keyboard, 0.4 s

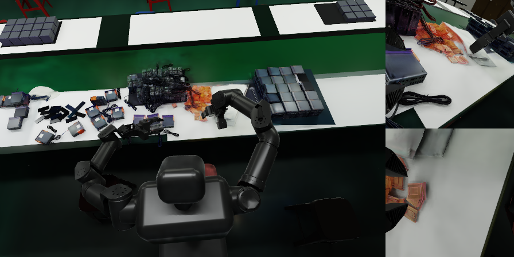R 63 1180 731, -27 92 28, -92 -16 -35, 38. L -216 1183 671, 79 44 43, -7 76 -65, 50. Camera 1232, -2 88 48, 100 2 0

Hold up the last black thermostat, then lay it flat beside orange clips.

R> f1 L> a3 r19 s11 k2 j4 x6
